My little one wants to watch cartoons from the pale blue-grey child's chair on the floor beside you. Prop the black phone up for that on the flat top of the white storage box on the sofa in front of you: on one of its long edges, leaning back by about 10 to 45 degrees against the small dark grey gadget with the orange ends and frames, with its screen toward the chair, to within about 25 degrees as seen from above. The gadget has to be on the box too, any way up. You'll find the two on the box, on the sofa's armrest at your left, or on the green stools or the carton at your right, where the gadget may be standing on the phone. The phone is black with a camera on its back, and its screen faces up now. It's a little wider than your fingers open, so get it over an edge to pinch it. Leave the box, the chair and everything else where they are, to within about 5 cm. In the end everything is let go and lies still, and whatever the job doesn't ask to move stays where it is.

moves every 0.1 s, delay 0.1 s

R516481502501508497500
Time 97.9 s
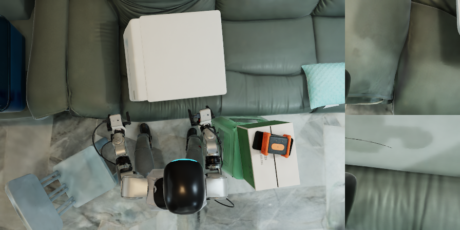C593 R534817246476562575597513520078e546767170 L437820239485569571599507514078e457758173

R532463504503515495500
R544448506504521493500
R546445507505522493500
R547448505505522493500
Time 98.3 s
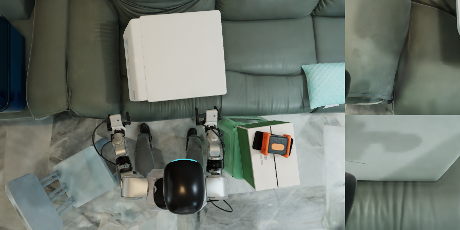C593 R544805247493561579600506504078e546766168 L437820239485569571599507514078e457758173

R548453502504522493500
R549456501505522493500
R549458500505522493500
R549461499505522492500
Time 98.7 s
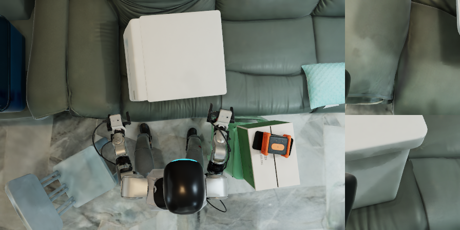C593 R560788248519555581598498479078e544767170 L437820239485569571599507514078e457758173

R549463498505522492500
R549464496505522492500
R550465496505523492500
R550465496505523492500
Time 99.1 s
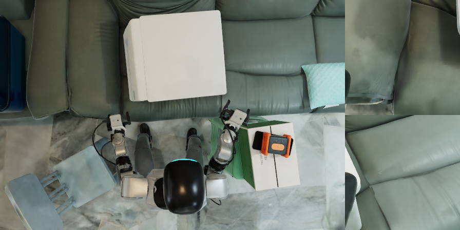C593 R576775249543546577589493455078e544767178 L437820239485569571599507514078e457758173

R550465495505523492500
R548468491505523493500
R545471488504524494500
R540479482503524497500
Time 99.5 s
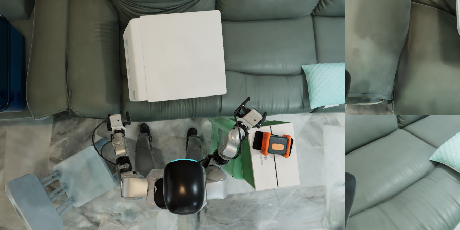C593 R592762248566536566573490432078e546767188 L437820239485569571599507514078e457758173

R536483477502524498500
R530490470501524501500
R525494467501524502500
R520499463501524504500
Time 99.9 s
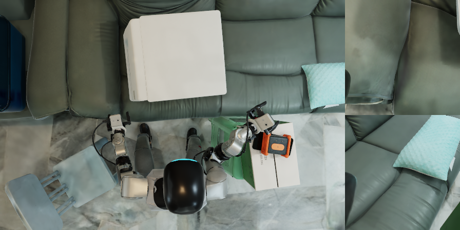C593 R603756240582533546551492415078e546765195 L437820239485569571599507514078e457758173

R517501461501523504500
R514503459501523505500
R513504457502523506500
R511504460502521506500
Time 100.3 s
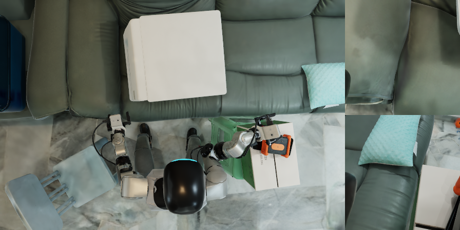C593 R609757226590538523526496404078e543764199 L437820239485569571599507514078e457758173

R509504465501519505500
R507504472500515504500
R504502483500509503500
R503501487500507502500
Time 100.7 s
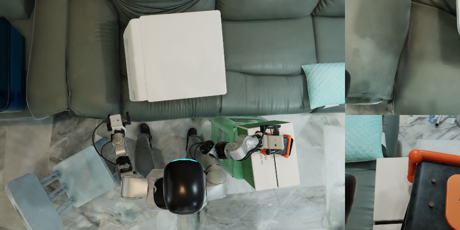C593 R611759214590543504505498400078e543762202 L437820239485569571599507514078e457758173

R504499489501506501500
R504499489501507501500
R504498491501506501500
R503498492500505501500
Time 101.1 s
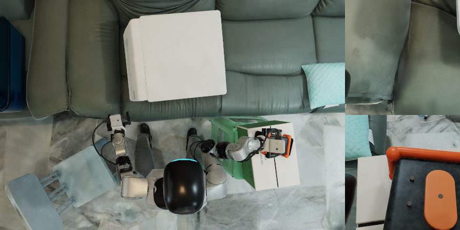C593 R612760210589545497497499400078e543762203 L437820239485569571599507514078e457758173

R503499493500504501500
R503500493500504501500
R503499494501504501500
R503498497
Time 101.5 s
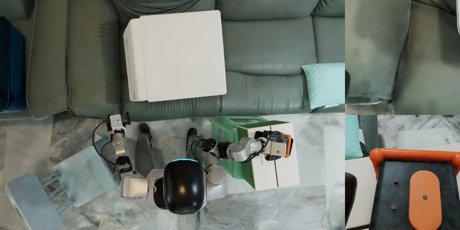C593 R613760206588547492491499400078e544761204 L437820239485569571599507514078e457758173

R502498500
R501499502
R501498503
R501498503
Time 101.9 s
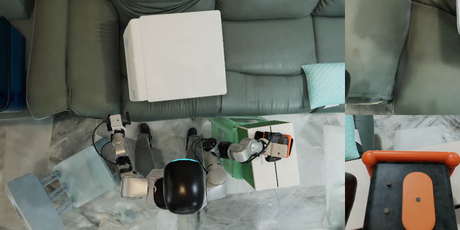C593 R613760205588547490489500401078e544761204 L437820239485569571599507514078e457758173

R501498503
R500498503
R500499502
hold
hold
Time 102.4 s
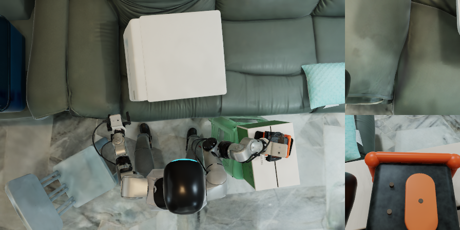C593 R613760206588547491489500401078e545761204 L437820239485569571599507514078e457758173

hold
R506506500500500504500
R511513499500500508500
R513518497500501510500
R510520499501500510500
R506515500501500507500
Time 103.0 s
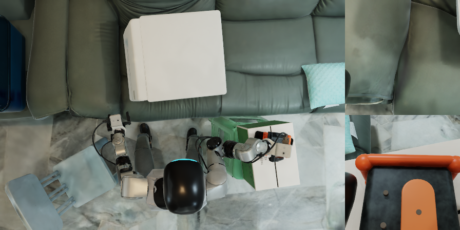C593 R617763205584553489488498401078e548760205 L437820239485569571599507514078e457758173

R503513500501499505500
R502511501501499503500
R502510501501499502500
R501506500
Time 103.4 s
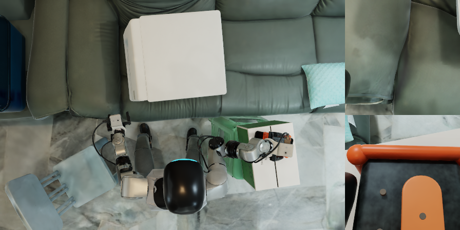C593 R618768205580558490488498401078e549759205 L437820239485569571599507514078e457758173

R500507500501500502500
R500508500
R501510500
R501508501501500502500
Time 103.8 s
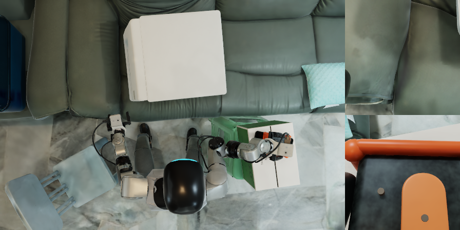C593 R618770204579560490488499401078e549760205 L437820239485569571599507514078e457758173

R500505501
R499505500
R498504500
R498504500
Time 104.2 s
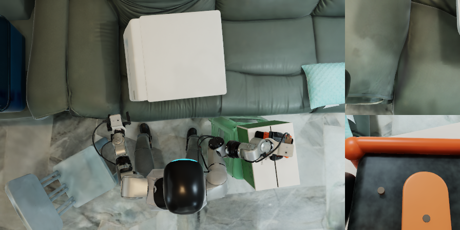C593 R619771205579560490488500401078e549760205 L437820239485569571599507514078e457758173

R498504500
R498504500
R499503500
R499503500
R499502500
R499502500
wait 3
R499501499499500500460
R499501499499500500460
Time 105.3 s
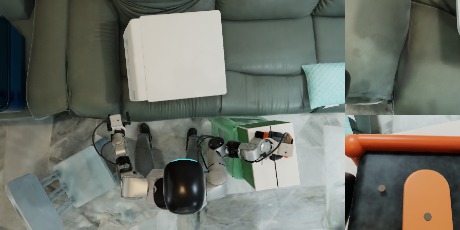C593 R619771205579561491488500401077e549760205 L437820239485569571599507514078e457758173

R499501499499500500460
R499501499499500500460
R499501499499500500460
R497486506499498497490
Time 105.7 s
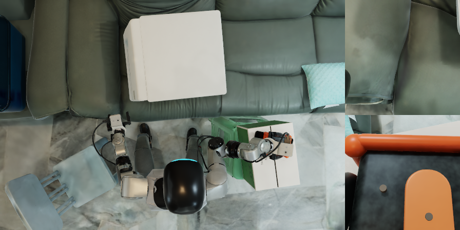C593 R619771205579560491488500401075e549760205 L437820239485569571599507514078e457758173

R495471513499496494490
R491471526500491492490
R491472534503489489490
R489479539504488490490
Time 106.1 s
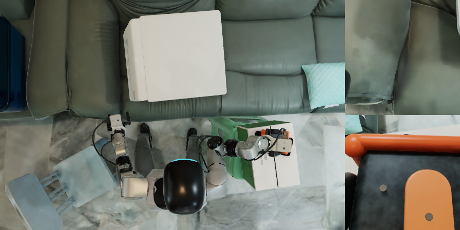C593 R615768211580560496497497400075e548759206 L437820239485569571599507514078e457758173

R495482527505492491490
R495481528505492491490
R493481533505490491490
R488481542506487491490
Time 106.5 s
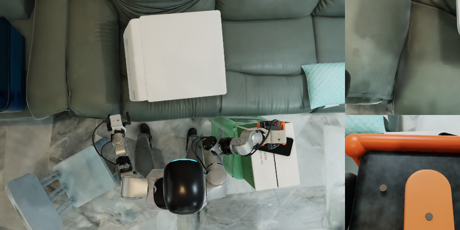C593 R611766220583556506509497400075e544760206 L437820239485569571599507514078e457758173

R494483530505491493490
R493482530506491493490
R492482534505490492490
R488481543506487491490
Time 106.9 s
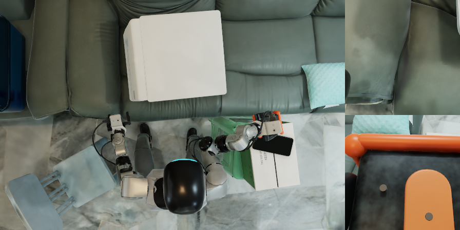C593 R607765231583553518522498403075e541760206 L437820239485569571599507514078e457758173

R493482532506491493490
R492482531506491493490
R490481535506490493490
R486480544507486492490
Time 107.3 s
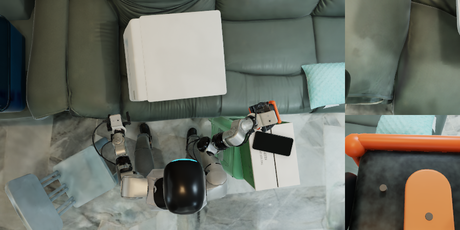C593 R603764241582549528534497406075e540760206 L437820239485569571599507514078e457758173

R491482532507490494490
R490481533507490494490
R490479535507489493490
R486478542507487493490
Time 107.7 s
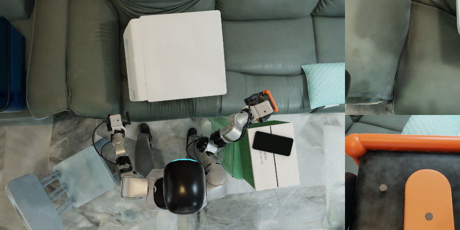C593 R599763252579546540547497412075e539759207 L437820239485569571599507514078e457758173

R482478543508484493490e500494508
R478479542507483494490
R483480533507486494490
R480481530506485494490
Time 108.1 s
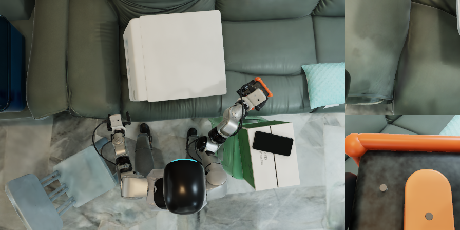C593 R591763265570544556564496423075e539759208 L437820239485569571599507514078e457758173

R475481530506482495490
R481482523506486496490
R477485521506485497490
R473487520505483498490
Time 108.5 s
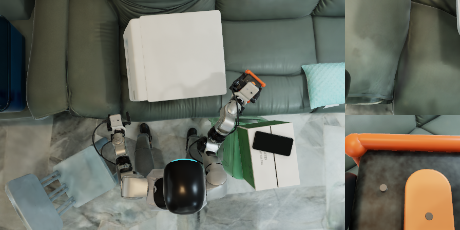C593 R583763272560543568576495436075e540759207 L437820239485569571599507514078e457758173

R465489520504479498490
R461489519503477499490
R461490517503477500490
R461488516504478500490
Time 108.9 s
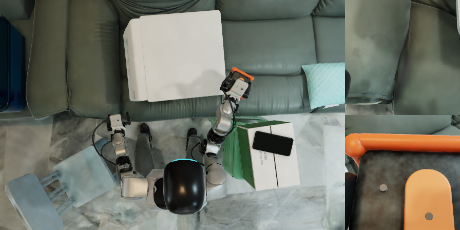C593 R571767277541547578590494457075e542760206 L437820239485569571599507514078e457758173

R461489516504478500490
R460490516503478500490
R460491516503477501490
R460493515502477501490
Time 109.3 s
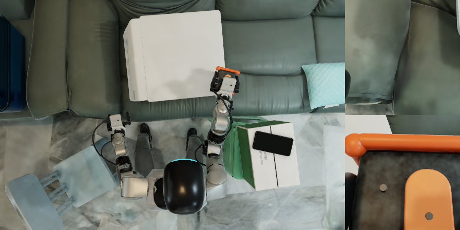C593 R557770281518551584598495482075e544760205 L437820239485569571599507514078e457758173

R459491516503477501490
R459490517504477502490
R459490518504477502490
R460490517504478502490
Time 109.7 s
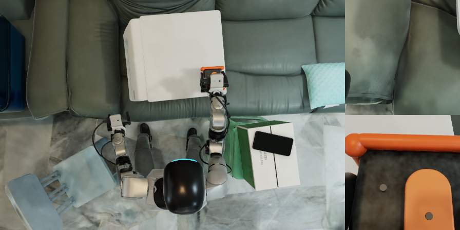C593 R543774283493556583599497510075e547759207 L437820239485569571599507514078e457758173

R460490517503478502490
R459490517503478503490
R460491518503477503490
R459491517503477504490
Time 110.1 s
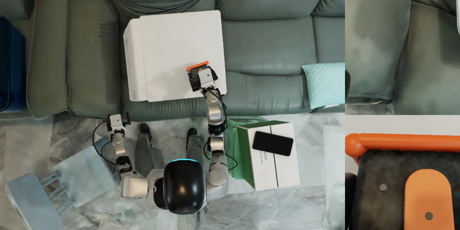C593 R529778286471560575593501536075e548755211 L437820239485569571599507514078e457758173

R462491517503479503490
R465490516504481503490
R472488515505485503490
R479490513505489503490
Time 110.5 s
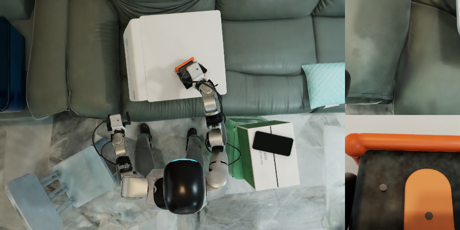C593 R517782289452562563582506557075e546750217 L437820239485569571599507514078e457758173

R486491513506493503490
R489491513507495503490
R491491512506496503490
R493490509505498502490
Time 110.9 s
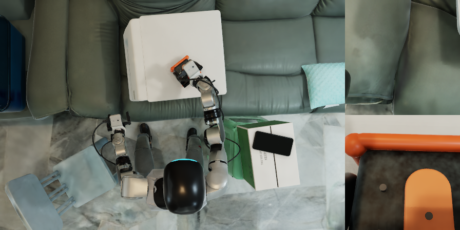C593 R513784291447560559577506563075e544746220 L437820239485569571599507514078e457758173

R495492507504499502490
R495495505503499502490
R496497505503499502490
R496500504
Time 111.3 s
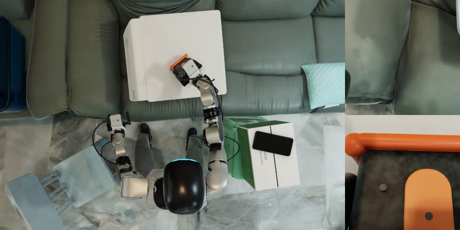C593 R512784292445558560576505565075e543745221 L437820239485569571599507514078e457758173

R496501503
R496501502
R497500500
R497500500
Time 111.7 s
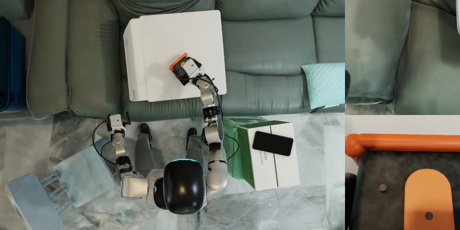C593 R512784293444557560575505566075e542744221 L437820239485569571599507514078e457758173

R497500500
R497500500
R497500500
R497500500
R497500500
R497500500
R497500500
R497500500
R497500500
R497500500
R497501500500501500514
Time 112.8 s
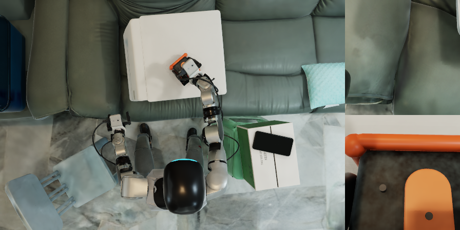C593 R512784293444557560575505566075e542744221 L437820239485569571599507514078e457758173

R497501500
R497501500
R497501500
R499486498
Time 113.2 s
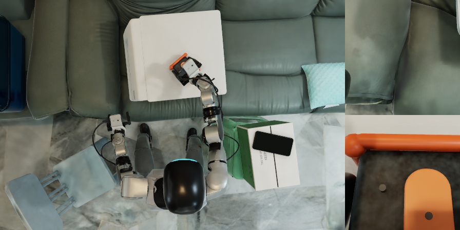C593 R512784293444557560575505566077e542744221 L437820239485569571599507514078e457758173

R502472497
R501460496
R501448502504499503500
R512456497504500503500
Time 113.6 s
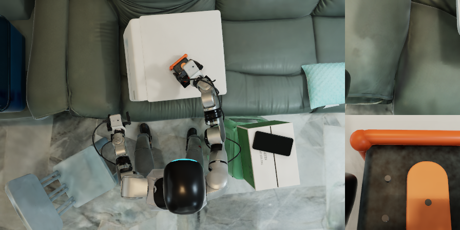C593 R513780290446561558576506564078e545746219 L437820239485569571599507514078e457758173

R525467491502502503500
R526474492503503503500
R526476491503503504500
R529479490502503504500
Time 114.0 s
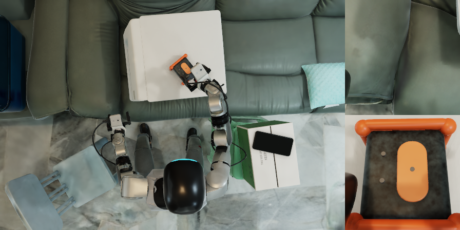C593 R521775285447563557578508563078e552748216 L437820239485569571599507514078e457758173

R536480488502504503500
R523480495503503503500
R523480494504503503500
R528482492503504503500
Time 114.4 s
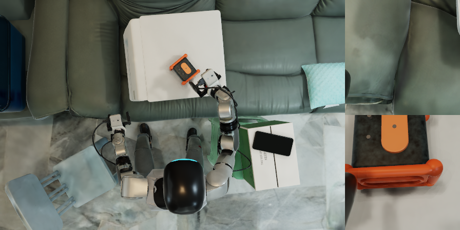C593 R530775279448564557580511559078e559750211 L437820239485569571599507514078e457758173

R538483488502505503500
R525481495504503503500
R526481495504503503500
R530483492503503503500
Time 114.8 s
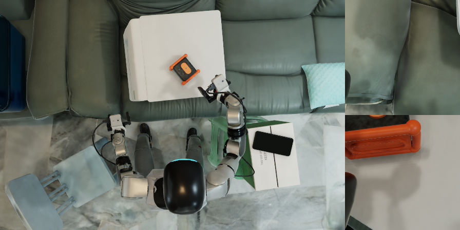C593 R540775273449565557582515556078e565751206 L437820239485569571599507514078e457758173

R540484488503505502500
R527482495504504502500
R527481496505503502500
R531482493504504501500
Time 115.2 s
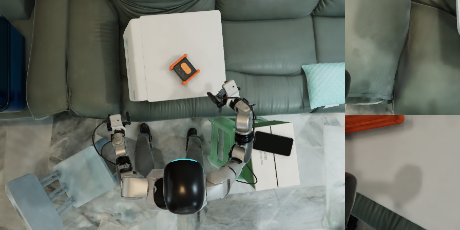C593 R549775267450566556583518552078e570750200 L437820239485569571599507514078e457758173

R541484488503505501500
R528482495504503501500
R528482496505503501500
R533484493504504501500
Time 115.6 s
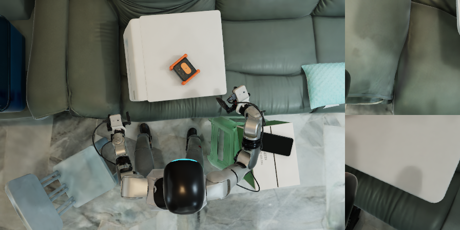C593 R559775262452568555585521549078e575748195 L437820239485569571599507514078e457758173

R542485488503505501500
R530483495504504501500
R529483495504504500500
R533484491503504499500
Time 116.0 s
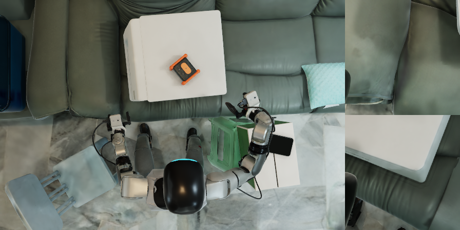C593 R569775256453569555586524544078e578745190 L437820239485569571599507514078e457758173

R542485486502505498500
R530483494504504498500
R529483493504504497460
R532483489503505496460
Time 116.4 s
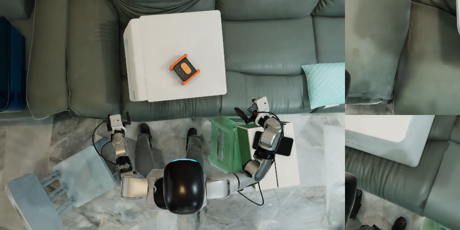C593 R579775250456571554588525539072e581742186 L437820239485569571599507514078e457758173

R540484484501506495460
R529483493503505496460
R530483491503505494466
R532483486501505492483
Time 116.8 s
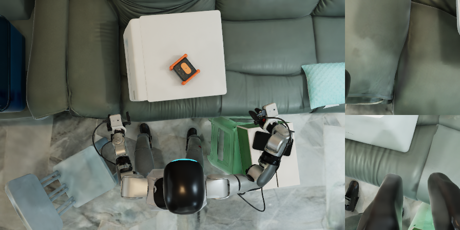C593 R588775243460575553591525533009e583739182 L437820239485569571599507514078e457758173

R539483481499507490500
R529482491502504492500
R528482490502505492500
R531483486500505491500e505482489
